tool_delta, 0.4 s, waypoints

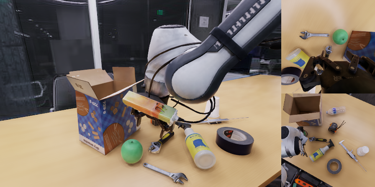R 26 288 467, -14 96 23, -86 -23 45, 89. Camera 400, -1 30 95, 100 2 0

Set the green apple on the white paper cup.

R545529514496518495499
